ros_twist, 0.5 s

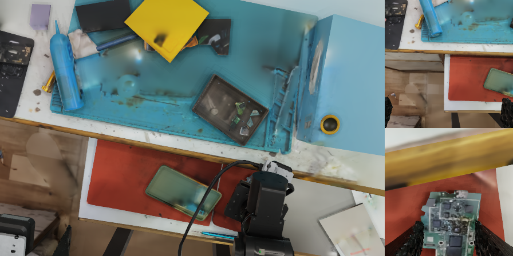R 310 -132 20, 12 -3 -99, -22 -98 1, 45. L 276 202 308, 48 2 -87, 3 -100 -1, 94. Camera 537 23 852, -15 -1 -99, 20 -98 -2

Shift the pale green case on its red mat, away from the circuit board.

right_twist: {linear: {x: 0.000, y: 0.000, z: 0.000}, angular: {x: 0.00, y: 0.02, z: 0.00}}
right_gripper: {position: 0.094}
left_twist: {linear: {x: 0.000, y: 0.000, z: 0.000}, angular: {x: 0.00, y: 0.00, z: 0.00}}
left_gripper: {position: 0.094}
